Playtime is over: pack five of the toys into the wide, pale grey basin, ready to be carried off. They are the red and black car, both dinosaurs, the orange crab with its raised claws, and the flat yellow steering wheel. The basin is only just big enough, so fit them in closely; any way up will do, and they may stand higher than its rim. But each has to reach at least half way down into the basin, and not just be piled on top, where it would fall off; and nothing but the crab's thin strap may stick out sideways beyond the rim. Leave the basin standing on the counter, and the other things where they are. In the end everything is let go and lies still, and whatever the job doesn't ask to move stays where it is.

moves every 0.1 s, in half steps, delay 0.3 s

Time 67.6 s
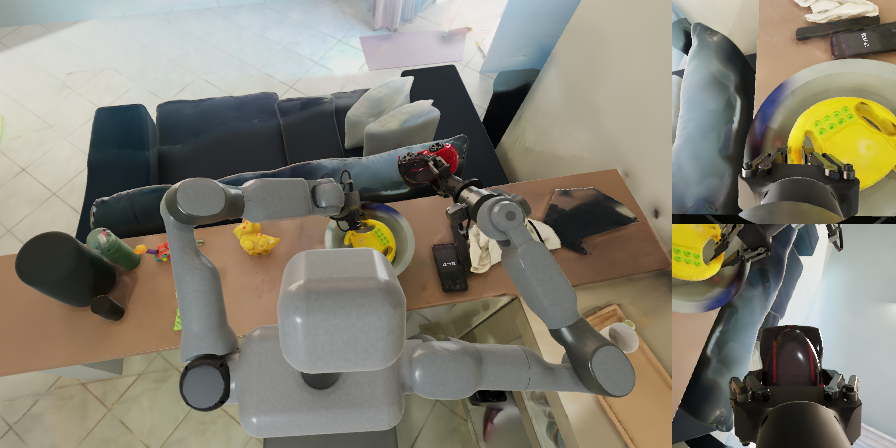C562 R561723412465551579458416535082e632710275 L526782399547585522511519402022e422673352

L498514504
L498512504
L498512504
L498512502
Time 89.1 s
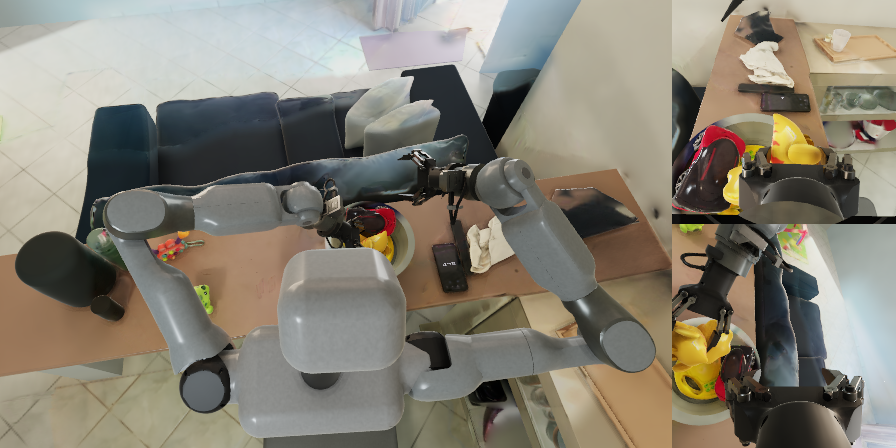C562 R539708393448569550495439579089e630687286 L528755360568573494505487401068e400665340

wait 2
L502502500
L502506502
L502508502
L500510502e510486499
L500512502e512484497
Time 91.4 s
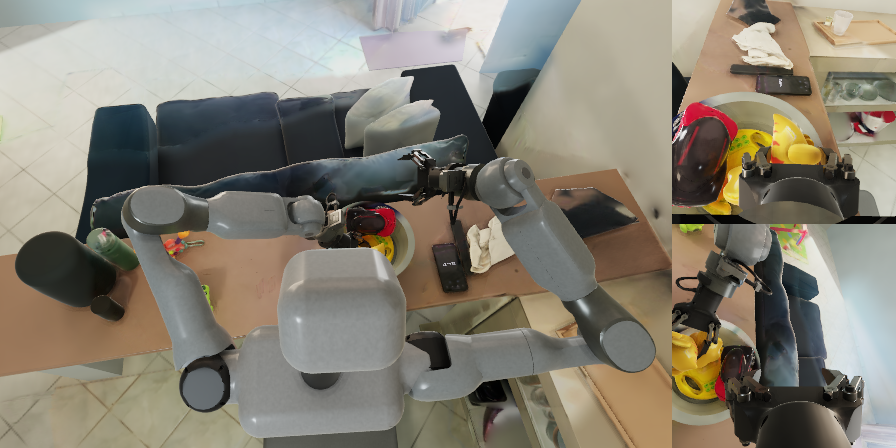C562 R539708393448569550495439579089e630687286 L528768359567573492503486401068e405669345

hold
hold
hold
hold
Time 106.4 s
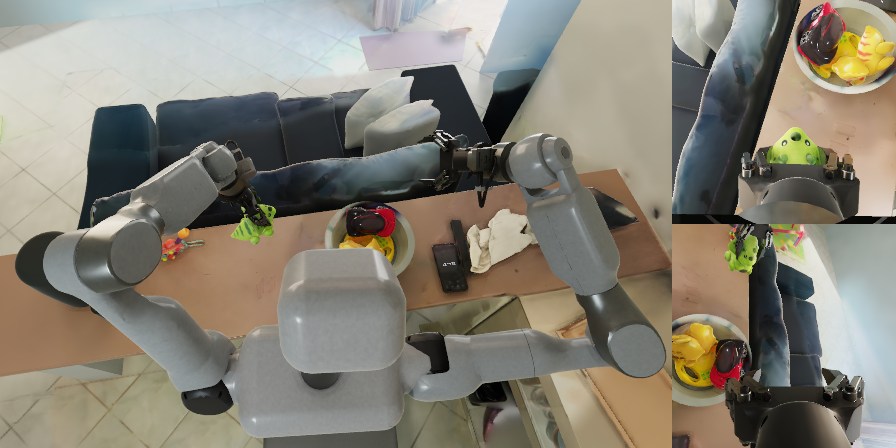C562 R549693395448569550495439579089e628679284 L455743386529595513538501407068e416626304

L716446514497524453490e502570589
L690434509497518453490e503570579
L660428506495514455490e503566567
L630430504494510459490e502560555
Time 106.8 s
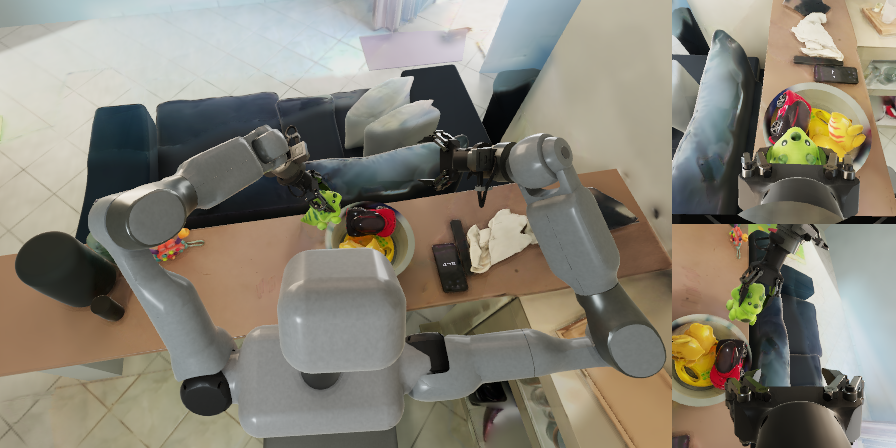C562 R549693395448569550495439579089e628679284 L503738393557582503515493401068e416638325

L600436505496506465490e501550542
L568448505497504475490e501538530
L540466504498502486490e500524518
L516484502499500492490e501510508
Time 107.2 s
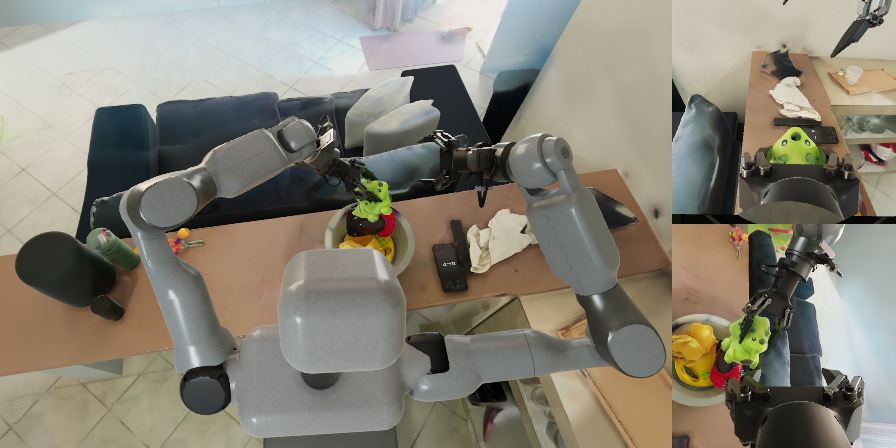C562 R549693395448569550495439579089e628679284 L533725394578562494503487401068e417650337

L504496500
hold
hold
hold
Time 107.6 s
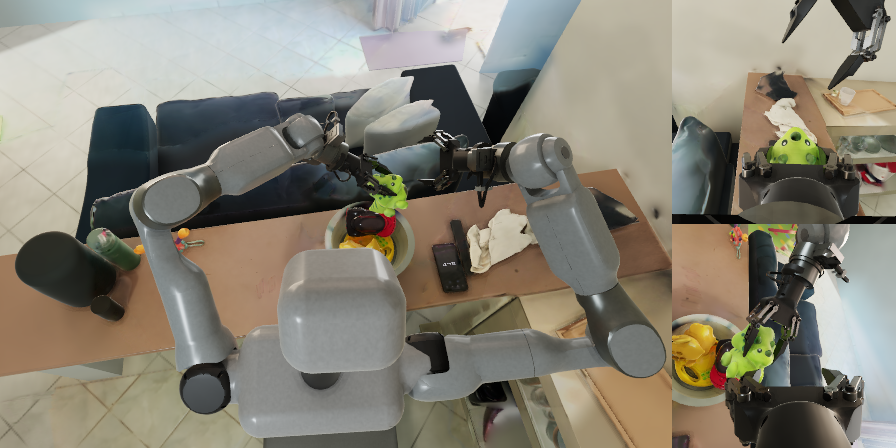C562 R549693395448569550495439579089e628679284 L540720394583555493501486401068e417654341

L507518493498502502490e503512510
L525564473495506510490e507546531
L546614449494512515490e514588556
L562634428492516515490e519618564
L562622426494514513490e520630559
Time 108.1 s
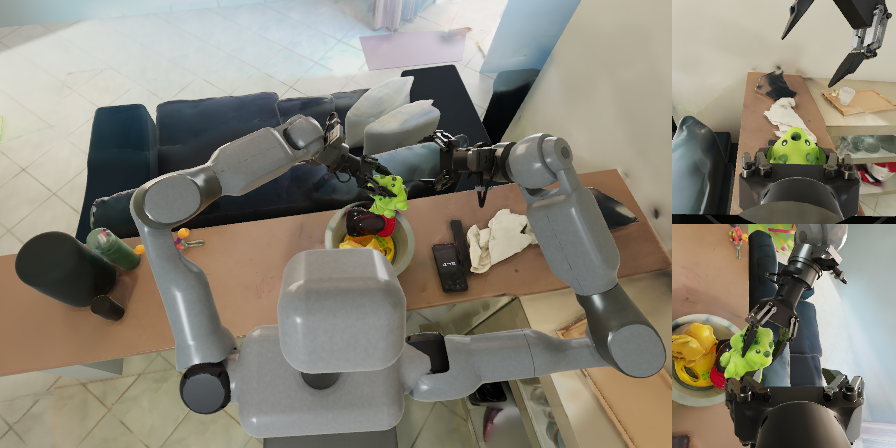C562 R549693395448569550495439579089e628679284 L541723393582556492500485401068e418657342

L555590442499510508490e516616542
L540548462e510578523
L520516482e505534509
L506502497
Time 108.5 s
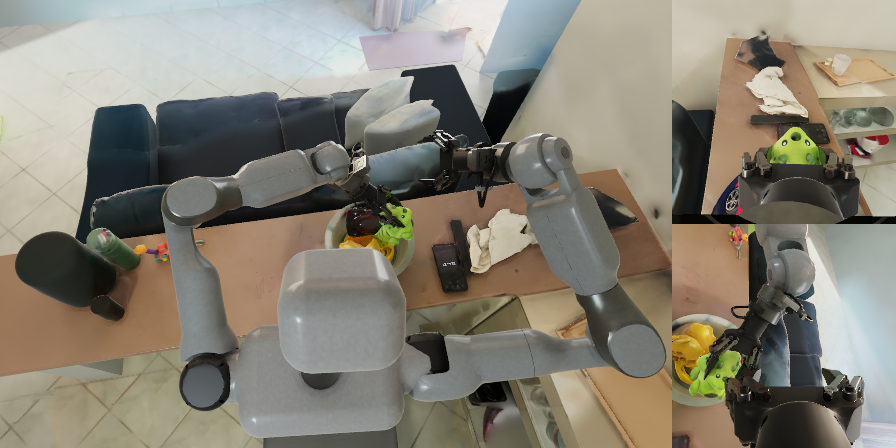C562 R549693395448569550495439579089e628679284 L550748383574566484494483402068e420677353

hold
hold
hold
L500502498
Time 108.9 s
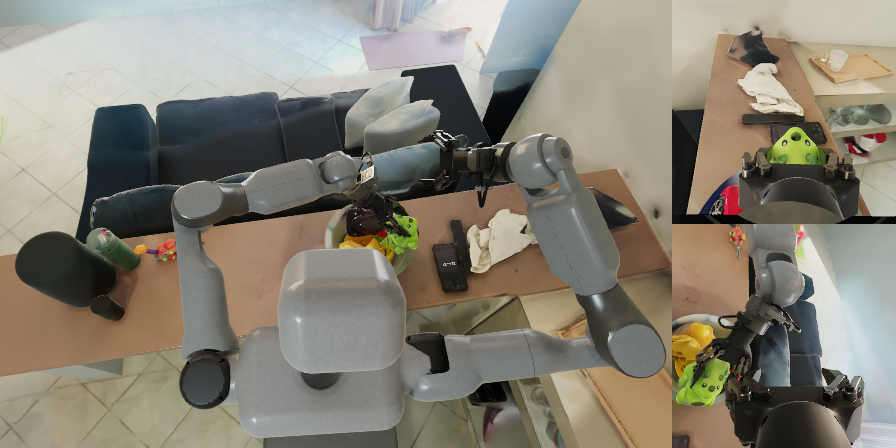C562 R549693395448569550495439579089e628679284 L554752379574566483493483402068e421685355

L498506496
L498508496
L496510496e502482496
L496510498e504478496
L494510497
L497510494
L497510494
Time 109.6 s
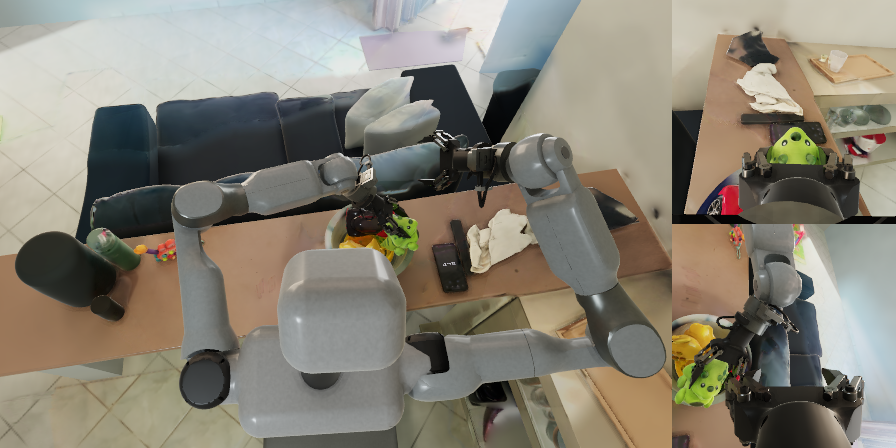C562 R549693395448569550495439579089e628679284 L554753379574565483493483402068e421685355

L496510496
L494510495498498502490e500490498
L496508498e502488498
L496506498
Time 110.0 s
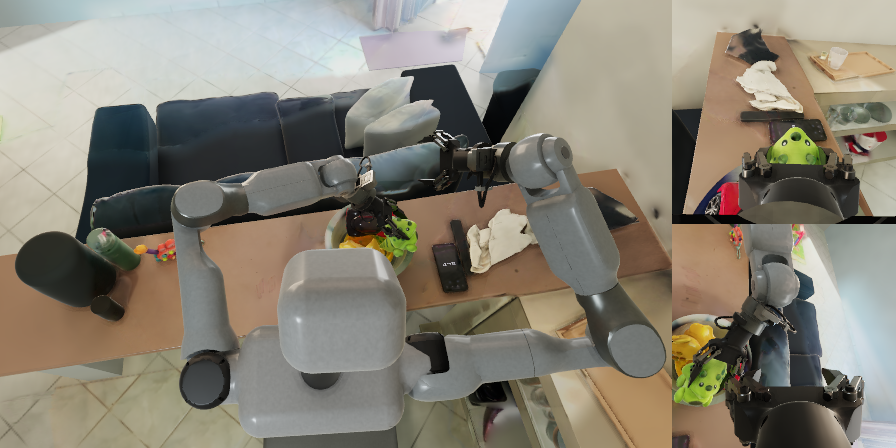C562 R549693395448569550495439579089e628679284 L553755378574566483492483402068e422683355

L496506498
L494508497
L494510499
L494512499
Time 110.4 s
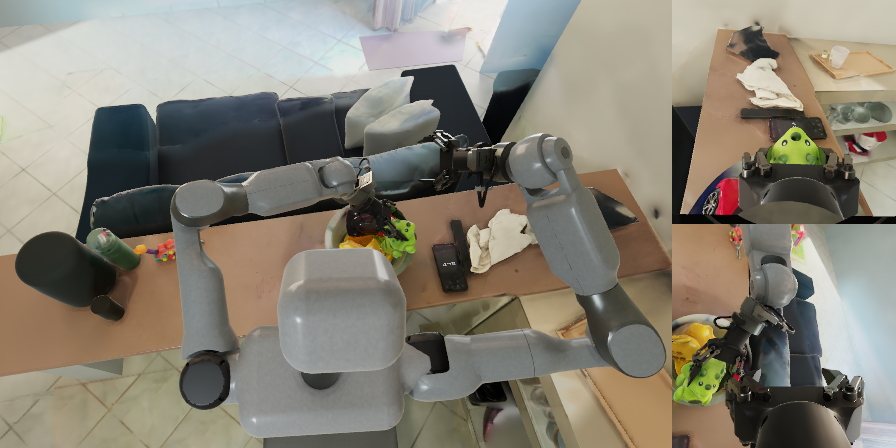C562 R549693395448569550495439579089e628679284 L553756378573566483493482402068e422682355

L492512499
L492510499
L492510497
L494510497
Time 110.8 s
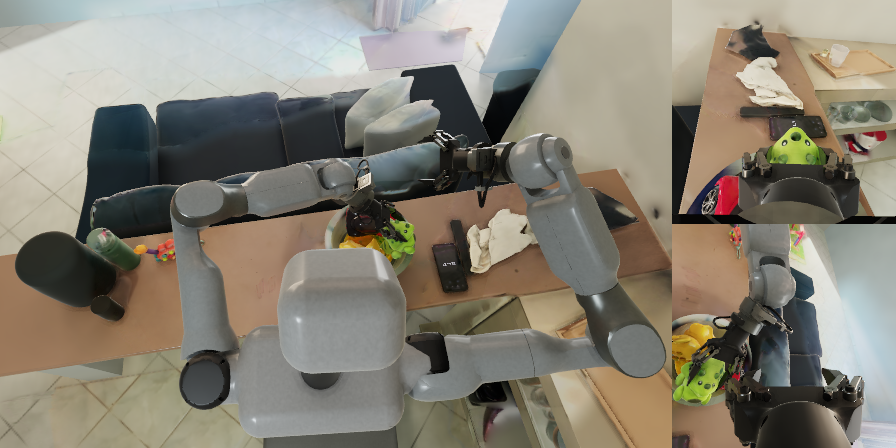C562 R549693395448569550495439579089e628679284 L552758378573566483493482402068e421683355

L494512497
L494510499
L494512499
L500500500
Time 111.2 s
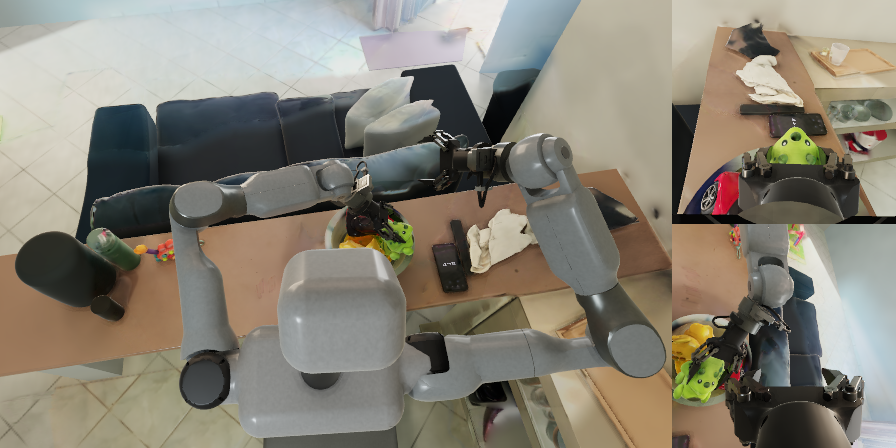C562 R549693395448569550495439579089e628679284 L551759378573566483493482402068e421683355

L500500500
hold
hold
hold
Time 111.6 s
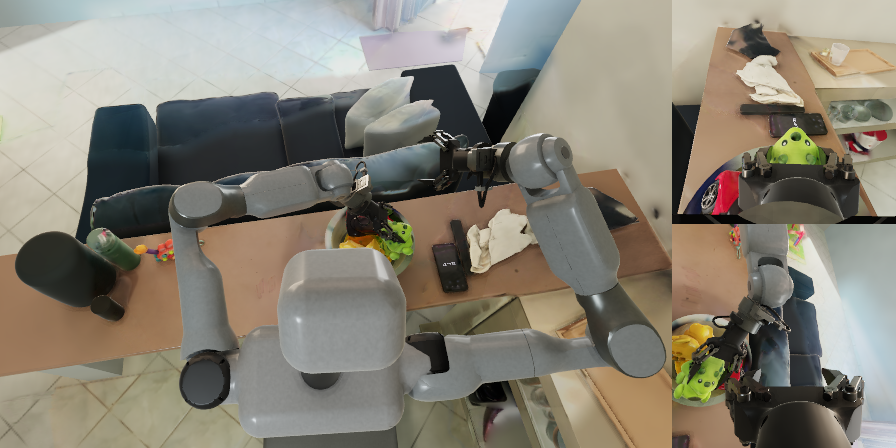C562 R549693395448569550495439579089e628679284 L551759378573566483493482402068e420684355

L500500500500500498514
L500500500500500498514
L498502500500500500512
hold
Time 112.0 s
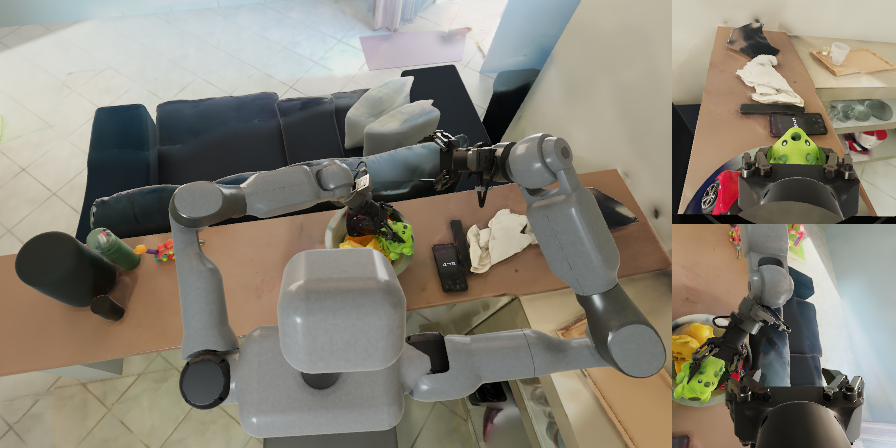C562 R549693395448569550495439579089e628679284 L551759378573566483493482402068e420684355

hold
hold
hold
L492492501
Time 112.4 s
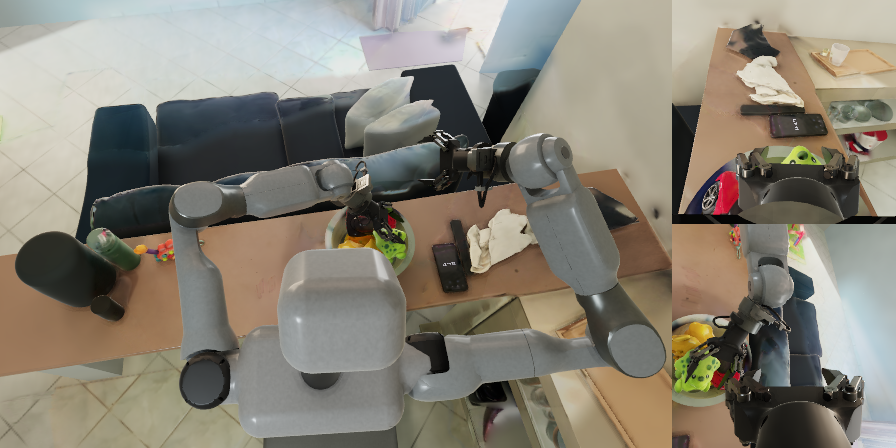C562 R549693395448569550495439579089e628679284 L551759378574566483493482402080e420684355

L486480502
L475464507
L469454509
L471432509
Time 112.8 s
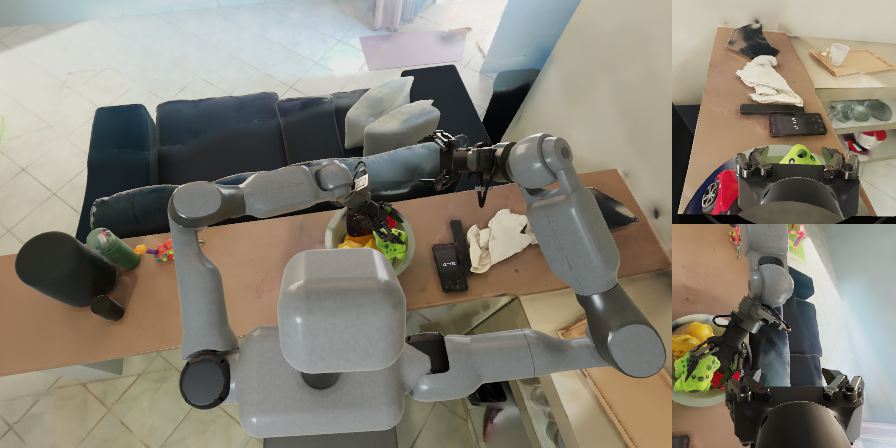C562 R549693395448569550495439579089e628679284 L550759378574566483493482402080e419683354

L477416506
L483406504502500498509e489436473
L483406504502500498509e493432471
L487446505502500500507
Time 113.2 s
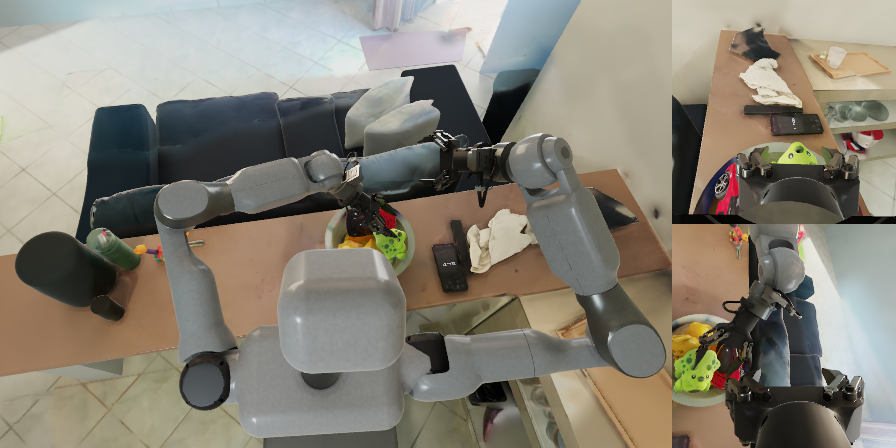C562 R549693395448569550495439579089e628679284 L544749379573566483494482402080e415678351

L495482506
hold
hold
hold
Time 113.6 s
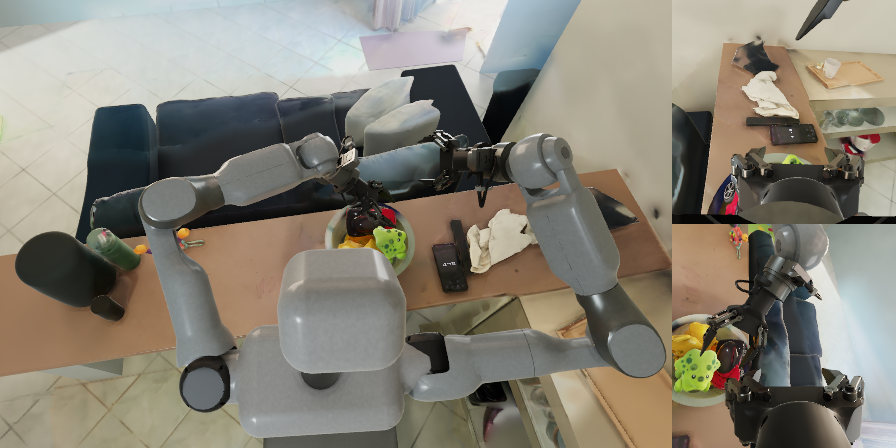C562 R549693395448569550495439579089e628679284 L541735380574565483493483402088e413668347

L489500511e496498498
L460506538506496503500e485490490
L413512579511490507500e464482478
L363514610515484510500e447474466
L317516627519480512500e433470452
